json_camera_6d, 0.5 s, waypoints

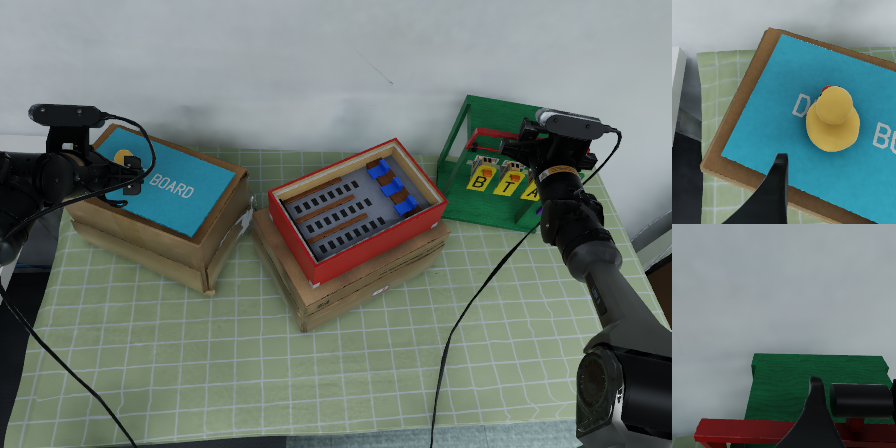R 338 -158 763, 12 -70 71, 98 18 1, 41. L -348 -80 707, -7 -14 99, 100 4 8, 80. Camera 849, 9 -51 -86
{"right": {"position": [0.338, -0.158, 0.763], "rotation": [0.129, -0.694, -0.708, 0.984, 0.176, 0.006], "gripper": 0.041}, "left": {"position": [-0.348, -0.080, 0.707], "rotation": [0.054, -0.989, -0.134, 0.996, 0.043, 0.081], "gripper": 0.080}}

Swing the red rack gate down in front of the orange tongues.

{"right": {"position": [0.336, -0.133, 0.757], "rotation": [0.126, -0.697, -0.706, 0.985, 0.170, 0.008], "gripper": 0.025}, "left": {"position": [-0.348, -0.080, 0.707], "rotation": [0.068, -0.989, -0.133, 0.995, 0.057, 0.083], "gripper": 0.080}}
